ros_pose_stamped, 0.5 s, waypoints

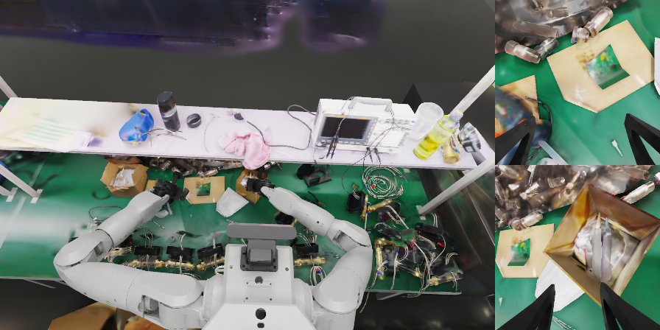R 625 19 214, 56 31 -77, 9 -94 -32, 46. L 595 405 168, 57 -21 -79, -37 -93 -1, 89. Camera -96 46 1502, 55 0 -84, 4 -100 3
right_pose: {position: {x: 0.6245, y: 0.0186, z: 0.2138}, orientation: {x: -0.941, y: 0.005, z: -0.295, w: 0.167}}
right_gripper: {position: 0.0457}
left_pose: {position: {x: 0.5949, y: 0.4050, z: 0.1677}, orientation: {x: 0.930, y: -0.178, z: 0.318, w: 0.055}}
left_gripper: {position: 0.0890}

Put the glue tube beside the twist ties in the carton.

right_pose: {position: {x: 0.6116, y: 0.0116, z: 0.2092}, orientation: {x: -0.939, y: 0.006, z: -0.301, w: 0.169}}
right_gripper: {position: 0.0468}
left_pose: {position: {x: 0.5951, y: 0.4053, z: 0.1679}, orientation: {x: 0.930, y: -0.178, z: 0.318, w: 0.054}}
left_gripper: {position: 0.0900}
